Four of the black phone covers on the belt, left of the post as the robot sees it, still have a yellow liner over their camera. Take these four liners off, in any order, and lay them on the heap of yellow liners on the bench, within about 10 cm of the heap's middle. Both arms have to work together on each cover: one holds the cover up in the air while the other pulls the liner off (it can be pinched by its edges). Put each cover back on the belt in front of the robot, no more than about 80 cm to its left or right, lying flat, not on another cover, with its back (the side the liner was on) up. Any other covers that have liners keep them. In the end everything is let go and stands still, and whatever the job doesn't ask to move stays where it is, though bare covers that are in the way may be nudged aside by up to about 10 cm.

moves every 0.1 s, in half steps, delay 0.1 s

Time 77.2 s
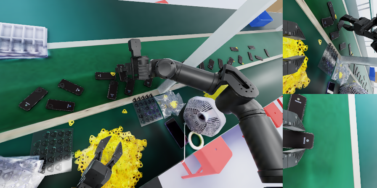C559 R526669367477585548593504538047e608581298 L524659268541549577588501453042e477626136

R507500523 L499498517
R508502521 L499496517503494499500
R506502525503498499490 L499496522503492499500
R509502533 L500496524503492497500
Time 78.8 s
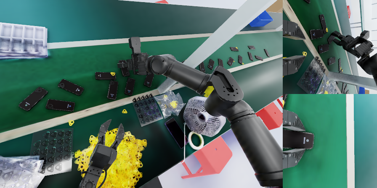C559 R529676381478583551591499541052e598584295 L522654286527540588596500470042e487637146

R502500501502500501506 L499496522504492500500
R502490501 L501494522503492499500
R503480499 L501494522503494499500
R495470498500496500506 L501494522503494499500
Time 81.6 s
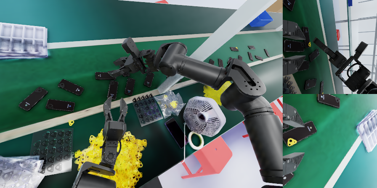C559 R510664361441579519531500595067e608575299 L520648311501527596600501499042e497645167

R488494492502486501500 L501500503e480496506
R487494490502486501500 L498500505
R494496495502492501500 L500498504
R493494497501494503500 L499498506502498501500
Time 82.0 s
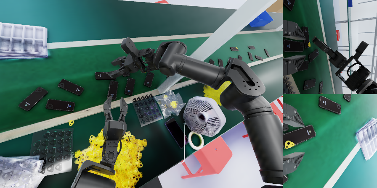C559 R508663359440578515523499597067e607575298 L520648312501526596600500499042e495645168

R492494494501492503500 L499496508
R492496494502490501500 L500498509502496501500
R493496492502490501500 L498498510e490498513
R494494495502492501500 L500498509e485498513
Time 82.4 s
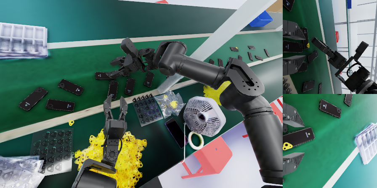C559 R507663357438578511517499599067e606575298 L520648313499526597600500501042e495645169

R495494498502494501500 L499496508502498501500
R495496498502494501500 L501498507
R493496497499494502500 L499498506
R495496498 L498496505
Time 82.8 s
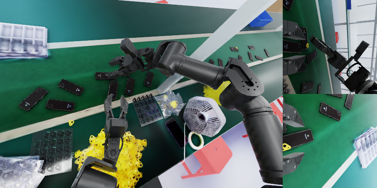C559 R506662356437577509513499599067e606575298 L520648314498525597600501502042e494645170

R495498498502496501500 L499498506502498501500
R496498494502494501500 L499498506e487498509
R494498493500494500500 L499498506501498498500e484496510
R494498493500494500500 L498496505
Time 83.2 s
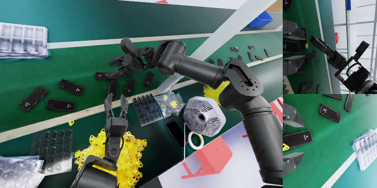C559 R505662356437577507510499600067e605575298 L520647315497525597600500503042e493645171

R496498498 L500500504
R498498499502496501500 L498500504502498501500
R496498498 L498498505
R495498496499496502500 L499498506
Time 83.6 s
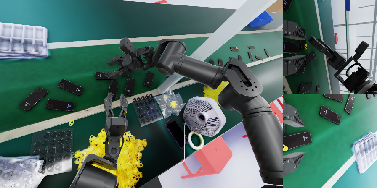C559 R504661355437577506507499600067e605575298 L519647316497524597600500503042e492645172

R494498495499494502500 L499498506500498500500
R497500497 L500498504
Le489498506
Le487496505
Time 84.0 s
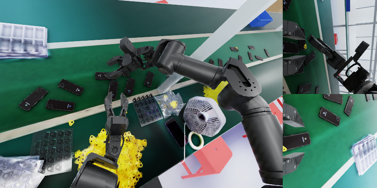C559 R503661355436577504505499600067e604575298 L519647317496524597600500504042e493645173

hold
hold
hold
hold
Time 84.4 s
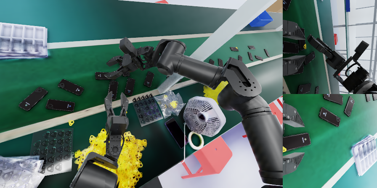C559 R503661354436577503505499600067e604575298 L519647317496524597600500504042e491644173

hold
R493508501
R487518501
R481526498
R481528498
R483528499
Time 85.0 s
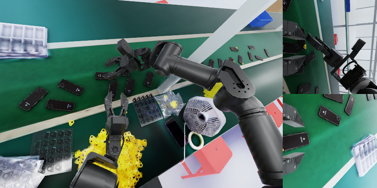C559 R501664355436577504505499600067e600578297 L519647317496524597600500504042e491644173

R483528499
R483526499
R483526499
R489518500 Le488496503
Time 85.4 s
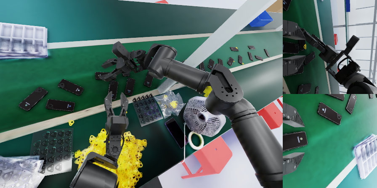C559 R497669355436577504505499600067e595582294 L519647317496524597600500504042e491644174

R492518499 Le485496504
R491520500
R494524499
R498526499
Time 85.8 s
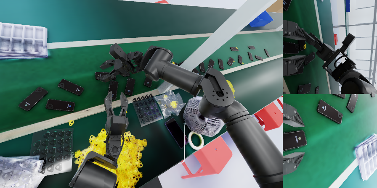C559 R495673355436576504504499600067e590586292 L519647317496524597600501504042e490644174

R500518500
R499514497
R499506497500500500460
R501502498500500500460
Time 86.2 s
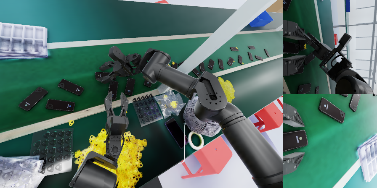C559 R495676355436577504505499600063e587589290 L519647317496524597600500504042e489644174

R500500500500500500460
R502502501501500498460
R503502499501500498460
R503502499498500499460
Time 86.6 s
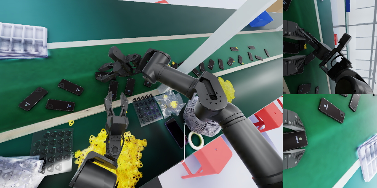C559 R495676355436576504505498600050e588589290 L519647317496524597600500504042e489644174

R501492498 L500502500
R500480500 L501502503
R500472496500506500490
R498466495500508500490
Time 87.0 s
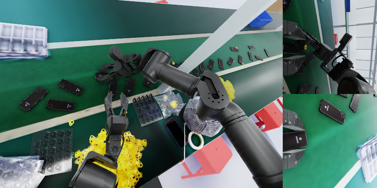C559 R496675354437577504506499600050e589587291 L519647317496524597600500504042e489644174

R497468483498510499490 L501500503
R497470481498514499490e541484516
R498474475496516498490e540490514 L501500503
R493474473495518502490 L501500503
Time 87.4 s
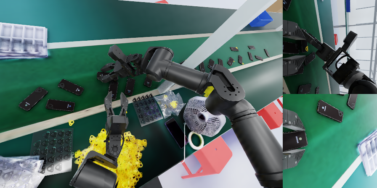C559 R498671352440579510515499599050e597582295 L519647318495524597600500505042e489644174

R494480469494518499490 L501502503
R499480473496518498490
R497480472496518500490 L501502503e490498507
R498482471496520500490 Le490496507
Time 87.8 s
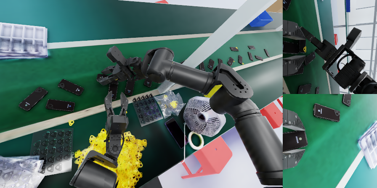C559 R498669347443581516529501596050e601581297 L519647318496524597600500505042e489644175

R499484473496520500490 L501502503
R499486469494518499490 L501502503
R502488472495518498490
R500486471494518499490 L499502502
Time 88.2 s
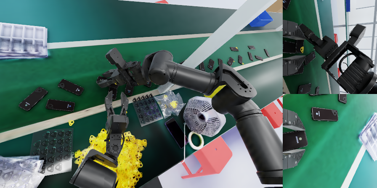C559 R499667342447582522543503590050e604581297 L520648318496524597600501504042e488644175

R500486471494518499490 L501502503
R501488474496518500490 L501502503
R497490481497512501490e505516498
R497490483497510501490 L499502502
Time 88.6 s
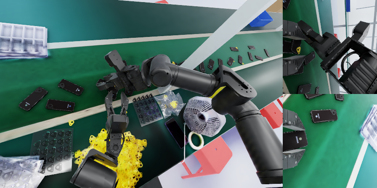C559 R500665338452583526554505584050e606582297 L520648319496524597600500505042e489644176

R498488484496512500490
R497486481496510500490 L501500503
R498486486497510501490
R498488486497510501490 L501502503
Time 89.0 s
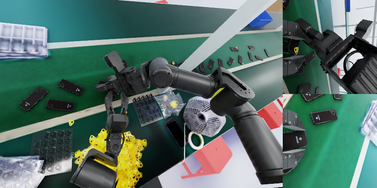C559 R500664335455585528561506579050e606584297 L520648319495524597600500505042e489644176

R499490488497506501490
R498490490497506501490 L501502503
R499488493497506501490 L500502504
R498488490497506501490 L500502504
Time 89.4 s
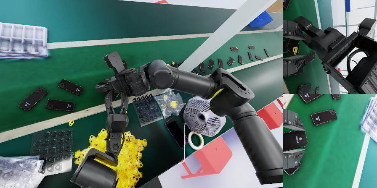C559 R501663333457585529565507576050e607585297 L520648319496524597600500505042e489644176

R497488492499506502490
R497490492499506502490 L501502503e490496507
R499492493 L501502503e490496507
R498492495497504501490 L498502504
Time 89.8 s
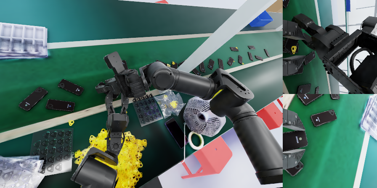C559 R501661331458585530568507573050e607586297 L520649320496524597600500504042e488644177

R498492495 L501502503
R498492495499504502490
R496492494 L501502503
R498492495497504501490
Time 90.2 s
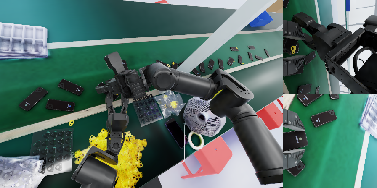C559 R501661331458586531569508572050e607586297 L520649320496524597600500504042e488643178

R498492495
R498492495499504502490 L499500502
R496492494 L499502502
R498492495499504502490 L501502503
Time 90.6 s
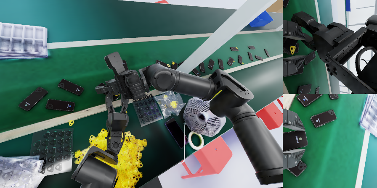C559 R501660330459586531571508570050e607586297 L520649321496524597600500504042e488643178

R497492497 L501502503
R498492495497504501490
R498492495 L499502502
R497492497
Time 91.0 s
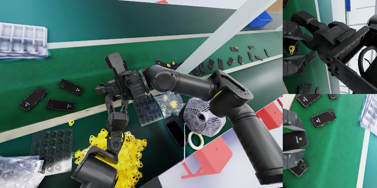C559 R502660329460586532573509568050e608587296 L520649321495524597600500505042e488643178

R497496497
R496496498
R497496501
R497494501
R498496499
hold
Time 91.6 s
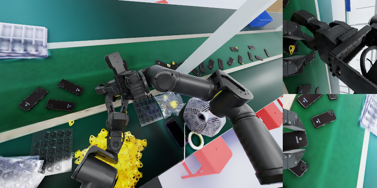C559 R501659329460586531573509568050e608587296 L520650321495524597600500505042e488643178

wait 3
L503506503
L506510507500502500500
L506512507
L502512505
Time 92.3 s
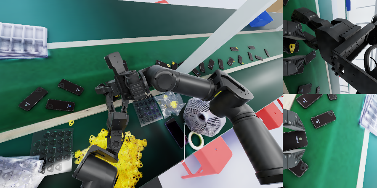C559 R501659328460586531573509568050e608587296 L521651322496524597600500504042e488643179

L503512503499502502500
L504514502
L500510500
L501512498
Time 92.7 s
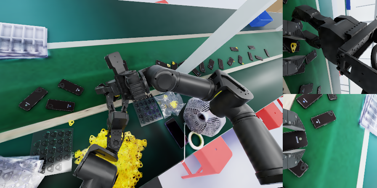C559 R501659328460586531573509568050e608587296 L521653323497524597600501503042e489644179

L499508497500500500494
L499506497498500499494
L499504497498500499488
L499504497498500499488
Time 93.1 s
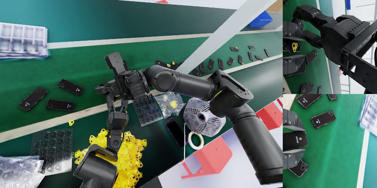C559 R501659329460586531573509568050e608587296 L522653323497524597600501503037e489644179

L499504497500500500488
L499504497500500500488
L500504500500500500488
L500504500498500499488
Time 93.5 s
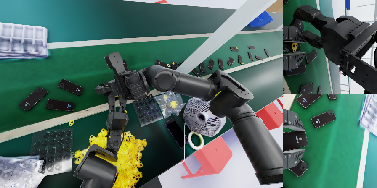C559 R502659329460586531573509568050e608587296 L521653323497524597600501503024e489644179

L500504500498500499488
L500502500500500500494
L500500500500500500494
L500494500500500500494
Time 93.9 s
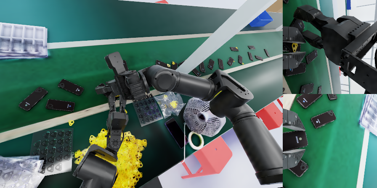C559 R502659329460586531573509568049e608587296 L521654323497524597600501503023e489644179

L501486498500500500504
L501476498
L498468499
L497472501
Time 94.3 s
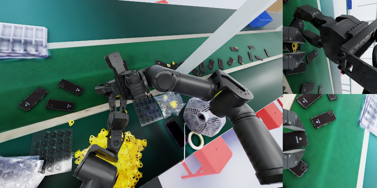C559 R501659329460586531573509568049e608587296 L522652322498525597600501502023e488643179

L497482503
L497490503
L497490503
L497490503
L497490503
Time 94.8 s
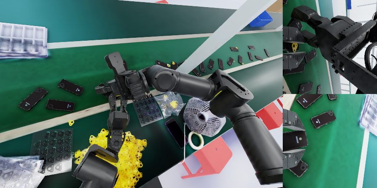C559 R501659329460586531573509568049e608587296 L522651322498525597600501502023e488643179

L497494501
L498496499
hold
hold
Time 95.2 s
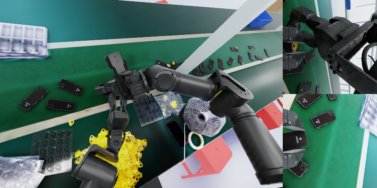C559 R501659329460586531573509568049e608587296 L521650322497524597600501503023e488643179

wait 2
R492504507502500501490 L500498489
R486508516504500500490 L501496478
R485512519504500500490 L503500473497502501500
R485512519504500500490 L504504471
